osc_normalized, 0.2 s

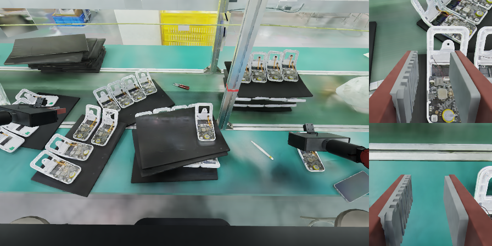R 505 -445 123, 71 0 -70, 1 -100 1, 22. L 578 497 171, 74 -24 -63, -27 -96 4, 21. Base. Head 0 52. Camera 108 -1 697, 62 0 -79, 1 -100 1

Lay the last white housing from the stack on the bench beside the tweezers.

[0.039, 0.310, 0.062, 0.000, 0.000, 0.000, 0.41, 0.000, 0.000, 0.000, 0.000, 0.000, 0.000, 0.41, 0.000, 0.000, 0.000, 0.000, 0.000]
